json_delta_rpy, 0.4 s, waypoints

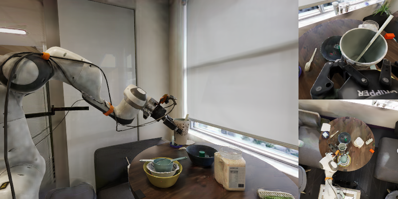R 634 29 208, 65 -44 -62, -55 -84 1, 78. Camera 171 -556 418, 44 89 -7, 90 -44 -2

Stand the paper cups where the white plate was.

{"arm": {"position": {"x": -2.4, "y": 84.0, "z": -89.1}, "rotation": {"roll": 0.0, "pitch": -1.3, "yaw": -0.8}, "grip": 0.89}}
